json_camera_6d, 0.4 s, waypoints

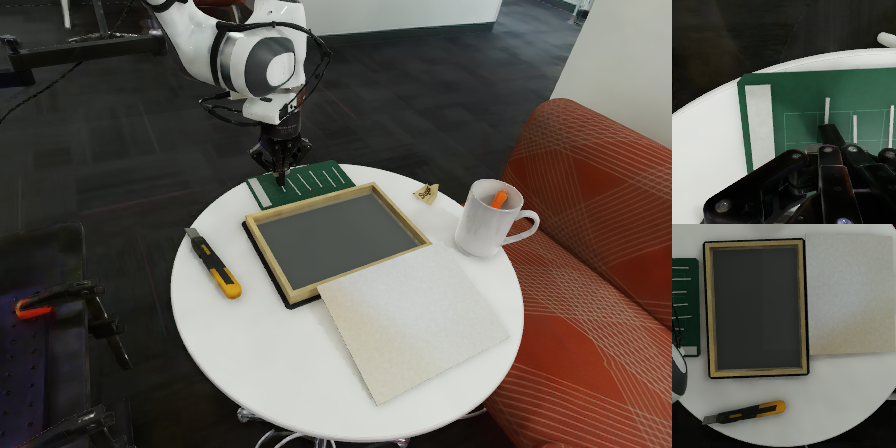R -116 -94 879, -9 74 66, 90 -22 37, 1. Camera 551, 9 -74 -67
{"arm": {"position": [-0.116, -0.094, 0.879], "rotation": [-0.422, -0.632, 0.650, 0.902, -0.219, 0.373], "gripper": 0.001}}

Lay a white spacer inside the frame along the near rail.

{"arm": {"position": [-0.109, -0.092, 0.809], "rotation": [-0.451, -0.630, 0.632, 0.839, -0.058, 0.541], "gripper": 0.000}}
